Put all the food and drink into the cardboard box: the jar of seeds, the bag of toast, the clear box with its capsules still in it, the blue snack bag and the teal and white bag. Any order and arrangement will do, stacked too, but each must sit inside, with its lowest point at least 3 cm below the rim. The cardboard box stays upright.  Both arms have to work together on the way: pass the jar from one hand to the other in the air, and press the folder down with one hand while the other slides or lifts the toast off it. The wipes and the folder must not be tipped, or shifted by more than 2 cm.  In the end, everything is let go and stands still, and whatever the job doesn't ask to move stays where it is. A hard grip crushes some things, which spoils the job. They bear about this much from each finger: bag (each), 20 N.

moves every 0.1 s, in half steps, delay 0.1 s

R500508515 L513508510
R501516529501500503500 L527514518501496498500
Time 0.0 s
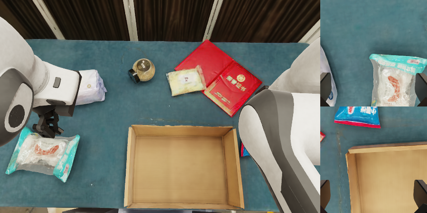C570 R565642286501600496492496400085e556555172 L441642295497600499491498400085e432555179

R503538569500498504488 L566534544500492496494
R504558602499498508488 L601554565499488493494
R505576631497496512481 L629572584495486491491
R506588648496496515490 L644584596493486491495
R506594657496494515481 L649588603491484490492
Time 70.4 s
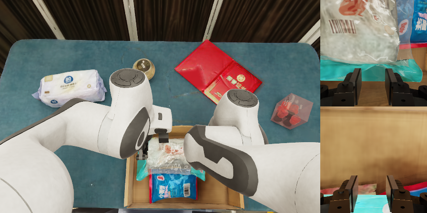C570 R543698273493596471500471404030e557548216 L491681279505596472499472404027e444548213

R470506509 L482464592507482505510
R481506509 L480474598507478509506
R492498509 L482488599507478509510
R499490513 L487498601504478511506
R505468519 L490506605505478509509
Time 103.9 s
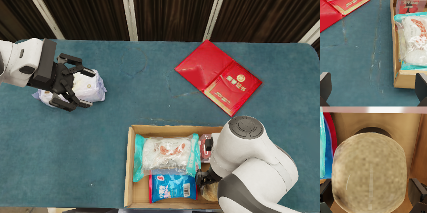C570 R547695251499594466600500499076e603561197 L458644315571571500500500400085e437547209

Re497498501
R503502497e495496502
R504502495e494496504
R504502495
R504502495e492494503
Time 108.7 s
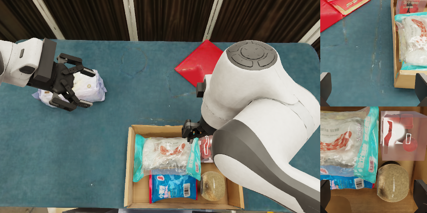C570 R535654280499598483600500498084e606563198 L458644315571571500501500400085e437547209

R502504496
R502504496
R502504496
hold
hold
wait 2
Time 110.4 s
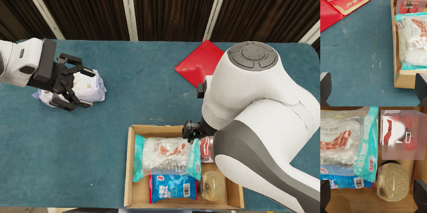C570 R535655279499598482600500498084e607563198 L458644315571571500501500400085e437547209

done
